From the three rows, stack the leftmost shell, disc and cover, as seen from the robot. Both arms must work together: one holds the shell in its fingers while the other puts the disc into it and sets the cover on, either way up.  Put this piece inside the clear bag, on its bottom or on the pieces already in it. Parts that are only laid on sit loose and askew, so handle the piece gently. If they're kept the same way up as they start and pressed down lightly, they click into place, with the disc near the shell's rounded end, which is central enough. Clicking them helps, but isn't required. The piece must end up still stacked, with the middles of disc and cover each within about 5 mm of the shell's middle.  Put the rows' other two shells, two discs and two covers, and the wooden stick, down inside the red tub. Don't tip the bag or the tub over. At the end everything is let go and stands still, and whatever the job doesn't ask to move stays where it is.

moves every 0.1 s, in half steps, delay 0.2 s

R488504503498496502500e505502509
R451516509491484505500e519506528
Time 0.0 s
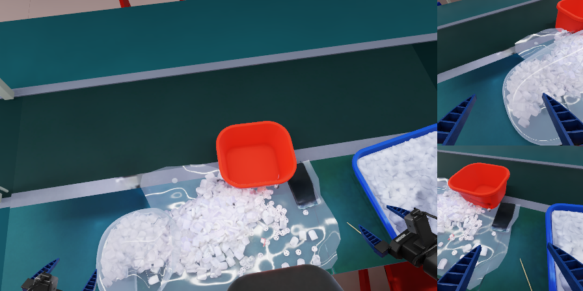C565 R609725300457559569586503551102e620681191 L407725269520556580597503474102e439705171

R408532511483468508500e538510558
R379540506477456508500e550510585
R372546491472448503500e554504604
R384550472466444495500e552492620
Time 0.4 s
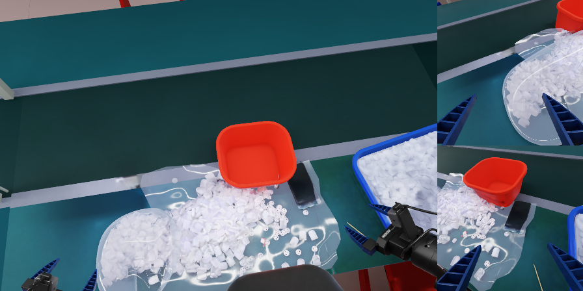C565 R593731301442563552574514566102e625682201 L407725269520556580597503474102e439705171

R418550459463446484500e546480623
R455544453464450474500e536468620
R493538455469458467500e527458605
R520528462475468467500e518456584
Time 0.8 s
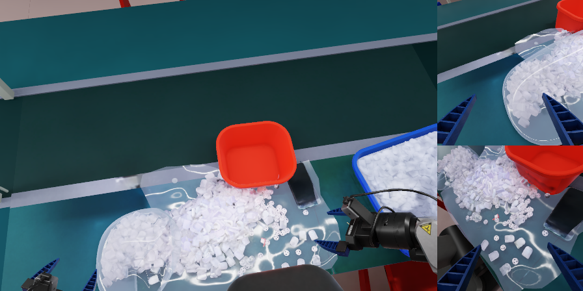C565 R575741292437577509547528584102e634679222 L407725269520556580597503474102e439705171

R531518473483480472500e510462561
R526508487490490481500e504474535
R511502495495494491500e502490516
hold
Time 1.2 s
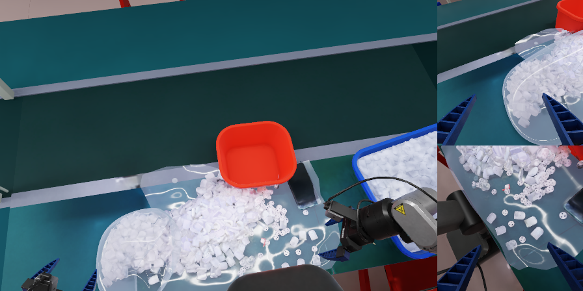C565 R579746286454588489539532586102e637672236 L407725269520556580597503474102e439705171

hold
hold
hold
R500502498e500500498
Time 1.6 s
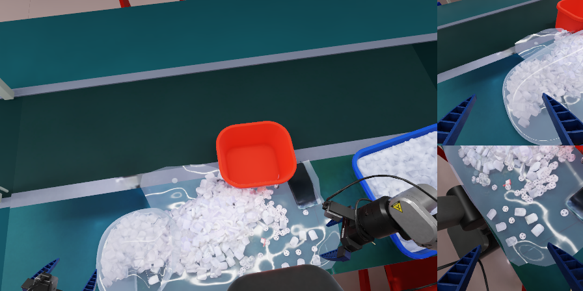C565 R580746286455588488539532587102e637672239 L407725269520556580597503474102e439705171

R492508495e498504502
R483514492498496498500e497510510
R471518491498490498500e494514517
R461520488500488498500e492518523
R455524483500486498500e489520527
R450526481500482498500e486522535
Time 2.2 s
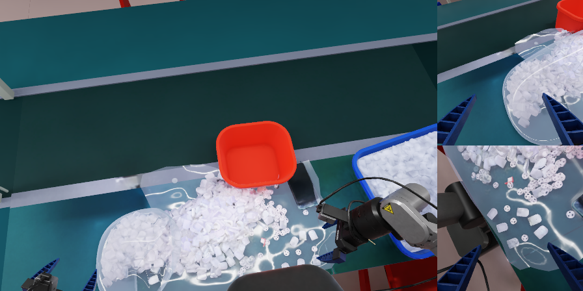C565 R576750284458590485535531588102e636674242 L407725269520556580597503474102e439705171

R446528480500480496500e484522541
R444528478501478494500e479522546
R442526476503476494500e477520550
R444524476505474492500e475516552
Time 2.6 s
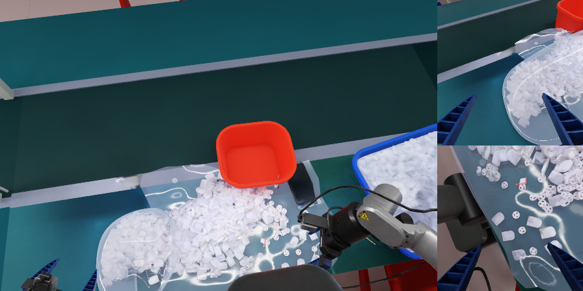C565 R567756280465591480525530592102e633677249 L407725269520556580597503474102e439705171

R446522474507472493500e472514553
R450520475509470493500e470508555
R454520475511468493500e468504557
R462518476511468491500e466500557
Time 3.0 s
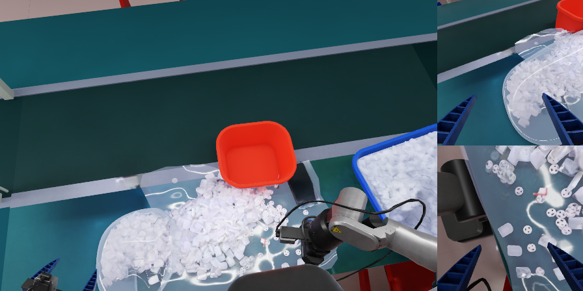C565 R557761276475595478509524597102e628680260 L407725269520556580597503474102e439705171

R468514477513470491500e466496555
R476512481513470491500e467492551
R484510482513470493500e467488549
R491508487515472493500e469484545
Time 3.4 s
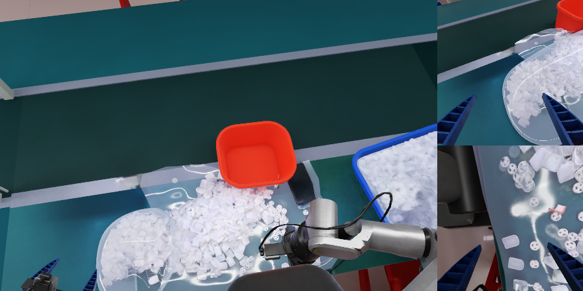C565 R552765272487598483490515598102e621679270 L407725269520556580597503474102e439705171

R495506489513474493500e469482543
R499506492513476493500e468482541
R503504494513478493500e470480535
R505502494509480495500e475482530
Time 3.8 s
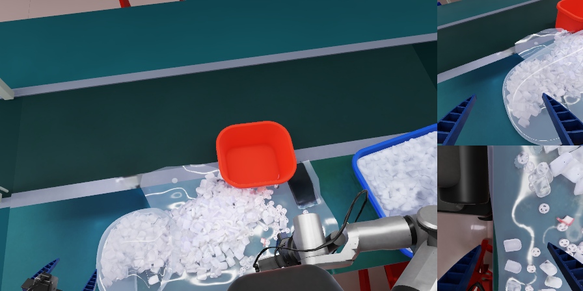C565 R552767271495600493473506596102e616676279 L407725269520556580597503474102e439705171

R506502499509484495500e479484524
R506500501508488497500e482486518
R504498496504490496500e487490513
R502500498502494498500e491494509
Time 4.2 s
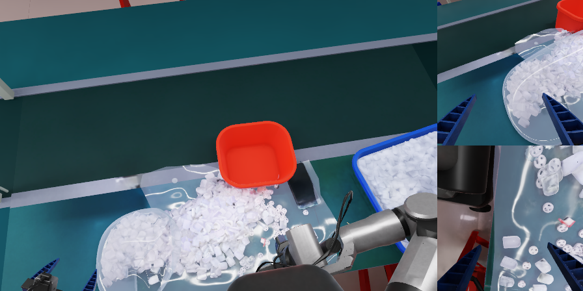C565 R554767271499600499463501593102e611672284 L407725269520556580597503474102e439705171

Re496498504
R496500498
R494498497
R494498497
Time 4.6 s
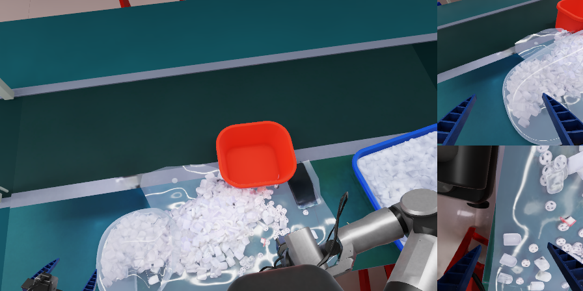C565 R554767271501600500461500592102e610671285 L407725269520556580597503474102e439705171

R496500498
hold
hold
R500510498500500500460
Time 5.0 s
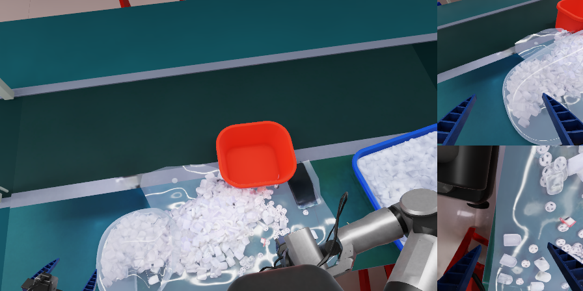C565 R554767270500600500460500592102e610672285 L407725269520556580597503474102e439705171

R500520498500500500460
R504524496498500500460
R504518496498500500470e493494507
R504512498500500500483e491490511
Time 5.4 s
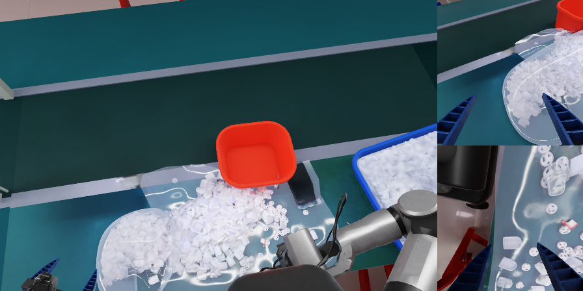C565 R554770270500600500460500592057e610672285 L407725269520556580597503474102e439705171

R502508502502498500494
R502512500
R500516500
R502514498
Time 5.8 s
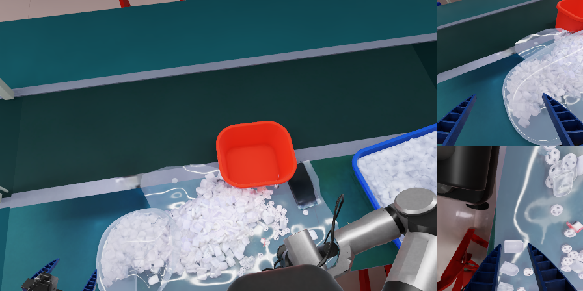C565 R554772270499600501460499591040e609672286 L407725269520556580597503474102e439705171

R502510498
R502508500
R502506500
hold
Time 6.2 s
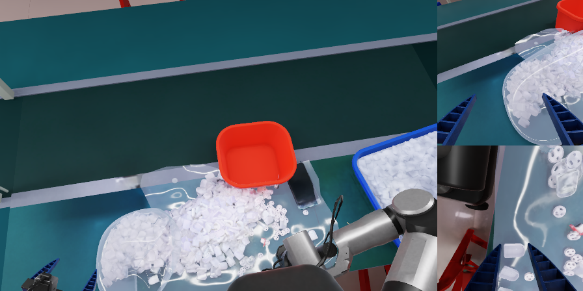C565 R554774270500600500460500592040e608673286 L407725269520556580597503474102e439705171

R502502500500500498483
R502502500500500498483
R500502502500500500490
R502502502500502500494
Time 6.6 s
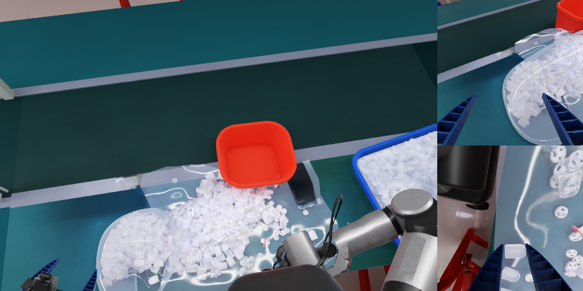C565 R554775270500600500460500591030e608673286 L407725269520556580597503474102e439705171

R502502502500502500494
R502502502500500500494
R500490502500500500504
R500478502
R502470504
R504470504
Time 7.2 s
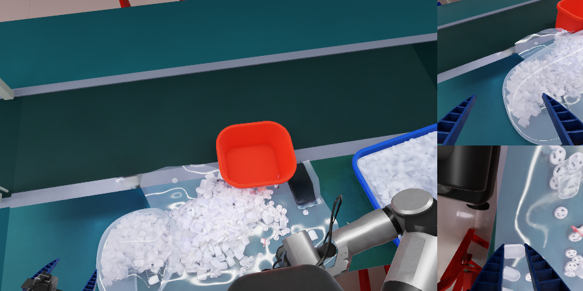C565 R554773269500600499460500591030e608672286 L407725269520556580597503474102e439705171

R502484504e497478508
R502496504e495486508
R504500502
hold
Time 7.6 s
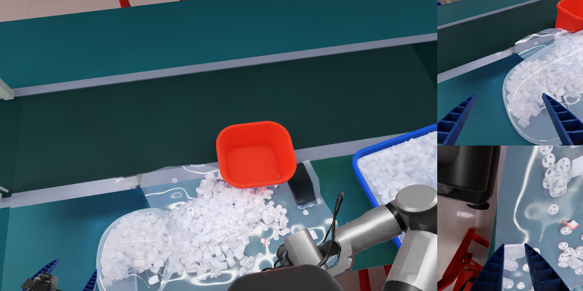C565 R554769270500600500460500592030e608669287 L407725269520556580597503474102e439705171

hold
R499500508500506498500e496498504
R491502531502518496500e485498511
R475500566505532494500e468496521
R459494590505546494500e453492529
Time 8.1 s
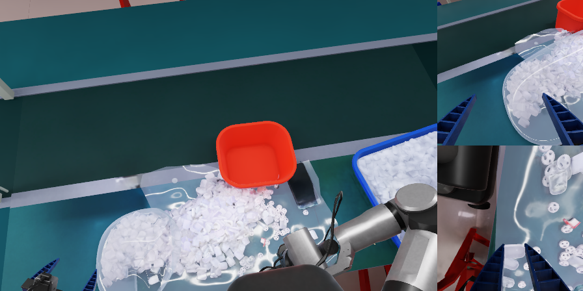C565 R554769272501600500466501594030e606668289 L407725269520556580597503474102e439705171

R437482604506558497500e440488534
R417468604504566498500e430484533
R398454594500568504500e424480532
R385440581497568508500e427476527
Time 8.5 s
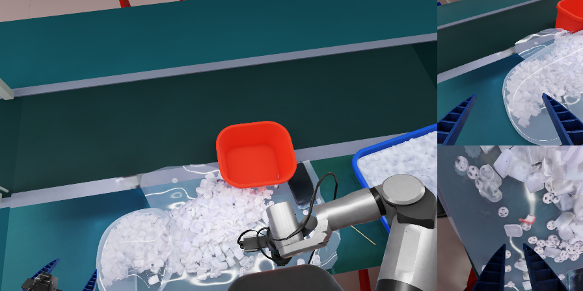C565 R542766289505600499507501600024e595666294 L407725269520556580597503474102e439705171

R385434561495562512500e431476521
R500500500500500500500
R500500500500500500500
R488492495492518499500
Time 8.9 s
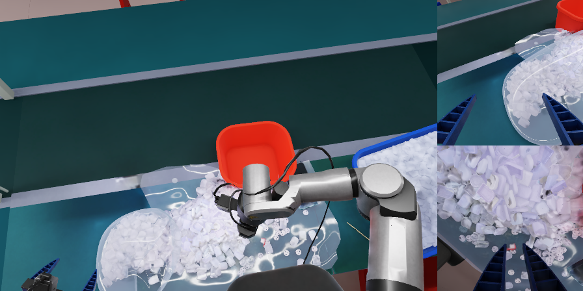C565 R526758300499600497536503593024e584663298 L407725269520556580597503474102e439705171

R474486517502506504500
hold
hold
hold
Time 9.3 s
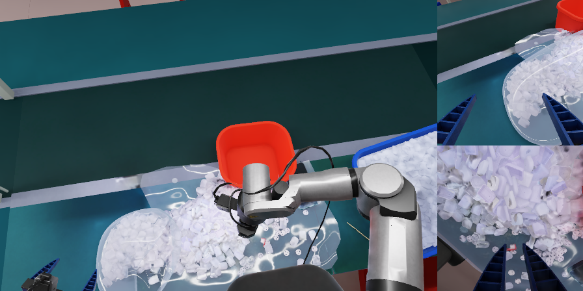C565 R525757299499600494543506590024e584663298 L407725269520556580597503474102e439705171

R502498500500500500514
R502496500500500500514
R500496500500500500508
Re496486504
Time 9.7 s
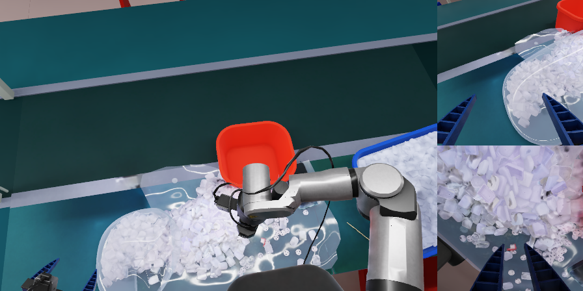C565 R525757299499600493543507590036e584663298 L407725269520556580597503474102e439705171

Re496486502
R504498504
hold
hold
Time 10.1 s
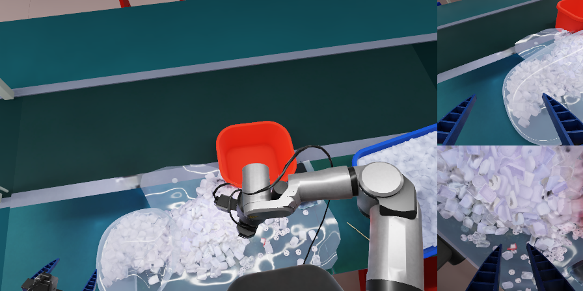C565 R525756299499600493543507590037e584661298 L407725269520556580597503474102e439705171

hold
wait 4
R505506492504492496500e494498501
R520516478511474489500e483496504
R536524459518452482500e471494505
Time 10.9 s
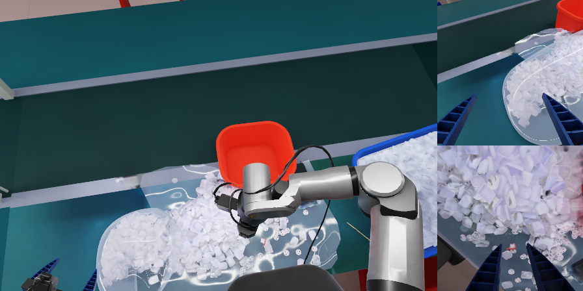C565 R525757299500600495542504591037e583661299 L407725269520556580597503474102e439705171

R543524450520442480500e465494506
R537518454518446484500e467494505
R523510468511462491500e478494504
R510502485504484496500e490496501
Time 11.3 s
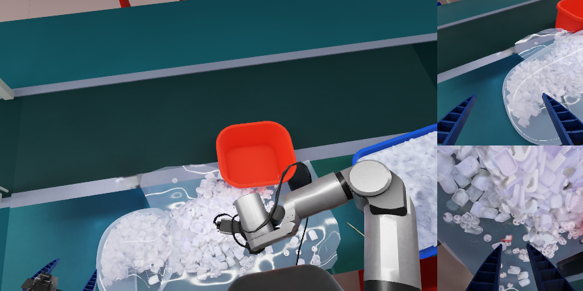C565 R533761292511599512507488599037e579660299 L407725269520556580597503474102e439705171

R502500496
hold
hold
hold
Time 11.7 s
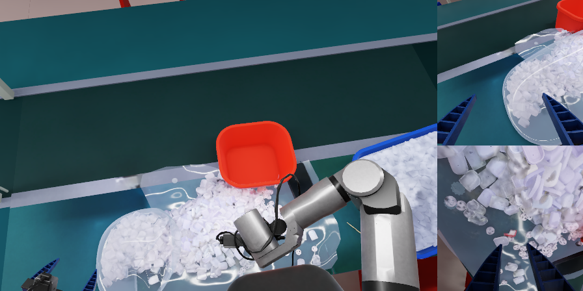C565 R534761290511598514500486599037e577659300 L407725269520556580597503474102e439705171

R504506498502494498500e492502501
R515516491509484495500e482506500
R526528483517472492500e466510501
R531532471519464494500e458512500
R530526465515462495500e458510498
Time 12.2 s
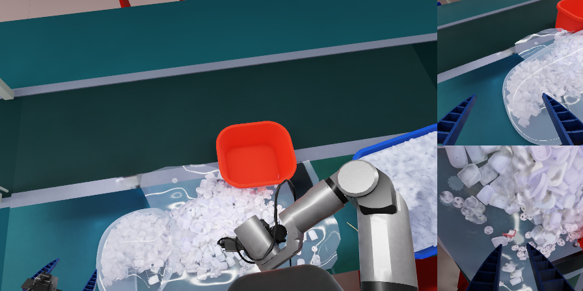C565 R536765289512597523489478597037e574660300 L407725269520556580597503474102e439705171

R526518466510466497500e464508498
R517510476506478501500e476504498
R509504487502490500500e490500499
R505502494e490494501
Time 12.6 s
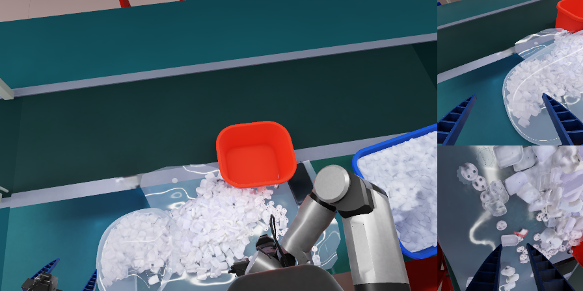C565 R540768283505594534467470589037e567662299 L407725269520556580597503474102e439705171

Re488490501
Re488488501
Re488488501
R503510506495498506500
R503520510493498511500
R509524509491500513500
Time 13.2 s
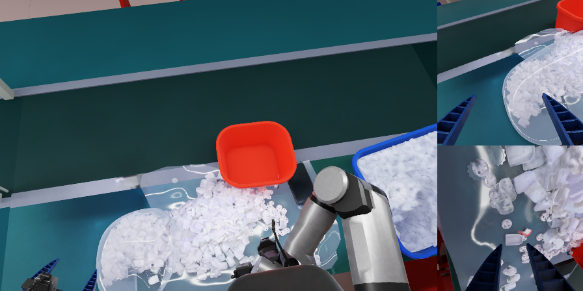C565 R540769283503594533465470589037e571664299 L407725269520556580597503474102e439705171

R507524507491500511500e576518488
R507522509496502504500e552526487
R499520506
R498512502
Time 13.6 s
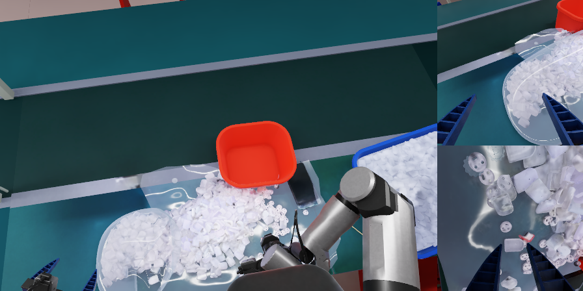C565 R542774285496596528467472590037e583667298 L407725269520556580597503474102e439705171

R498508502e526524487
R496508500e532532483
R500506500
R500506500
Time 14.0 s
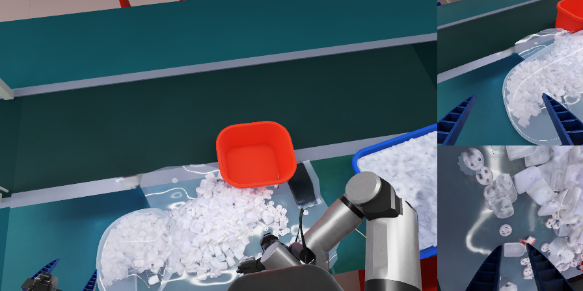C565 R541775286496596528466472590037e587671296 L407725269520556580597503474102e439705171

R502506502500502502486
R502506500500500502486
R500500500500500500492
R500500500500500500494
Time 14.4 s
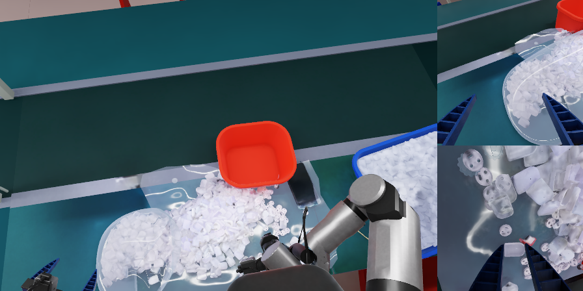C565 R541775285495596528467472590030e589672295 L407725269520556580597503474102e439705171

R498500500500500500494
R498502500500500500494
R498502500500500500504
hold
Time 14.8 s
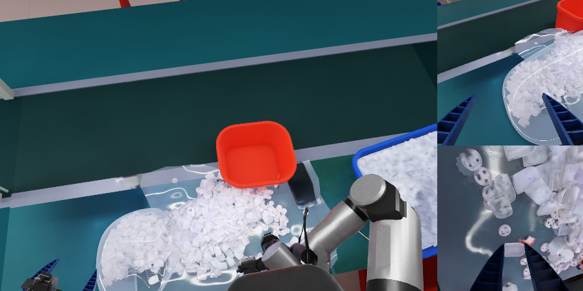C565 R541775286496596529467472590030e589672295 L407725269520556580597503474102e439705171

hold
R498488500
R498476500
R498468502e523496494
R500468504e525498492
R500472498
R498470500
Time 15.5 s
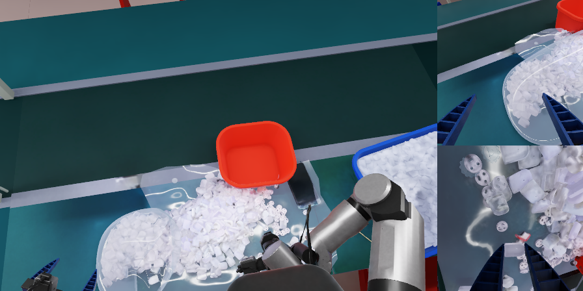C565 R541770286496596528467472590030e591671295 L407725269520556580597503474102e439705171

R500472502
R500484504
R500494502
hold
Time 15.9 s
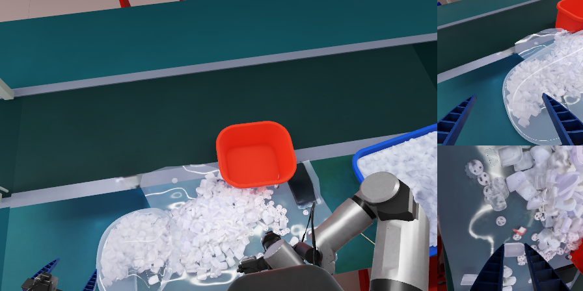C565 R541766285496596528467472590030e592669295 L407725269520556580597503474102e439705171

hold
R499500506500502500500e502498500
R500502518498510498500e498496502
R501502534498520496500e491492505
R495500548498530496500e483490508
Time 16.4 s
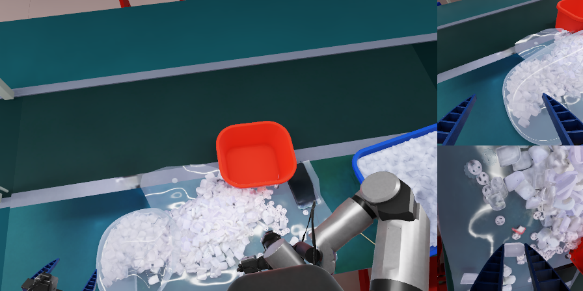C565 R542766286498596527469473591030e591668295 L407725269520556580597503474102e439705171

R487496551494538497500e479488510
R474490554492544499500e475486509
R463482550490550503500e471486509
R449472543487552507500e471484509
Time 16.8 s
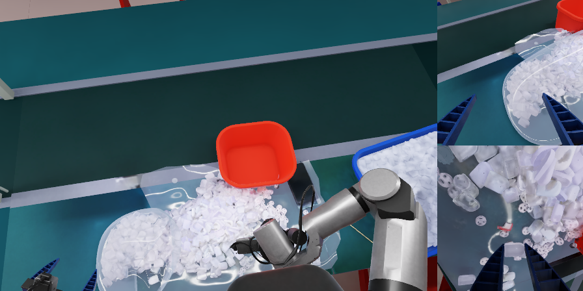C565 R541766295508597521494479598030e588666297 L407725269520556580597503474102e439705171

R436464536485554513500e471484509
R425458528482552516500e473484507
R419452522480548516500e473484507
R418448516480544518500e475486506
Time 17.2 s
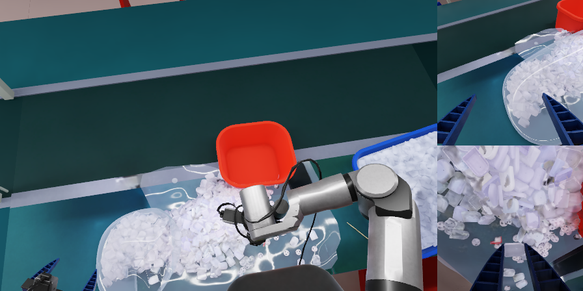C565 R530759301507600505534493594030e583663298 L407725269520556580597503474102e439705171

R424450512484536518500e481486504
R443460510486526515500e488490503
R463476506491514509500e490494501
R483490504498506504500e496498502
